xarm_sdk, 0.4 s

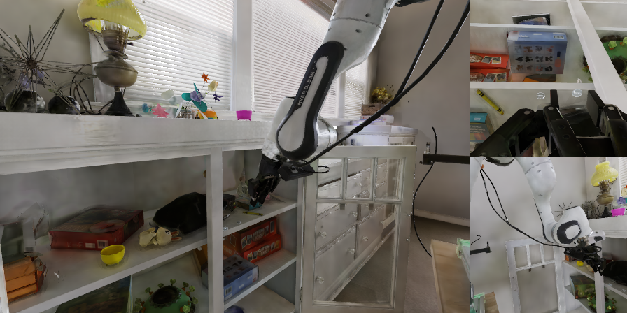R 583 -58 -264, 40 -5 -92, 14 99 1, 36. Camera 193 559 -35, 61 -78 -11, -79 -61 -1
arm.set_servo_cartesian([583.1, -57.5, -264.1, 179.5, 23.5, 171.6])
arm.set_gripper_position(345)

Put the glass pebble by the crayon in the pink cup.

arm.set_servo_cartesian([630.4, -85.7, -305.9, 179.2, 30.3, 170.2])
arm.set_gripper_position(350)
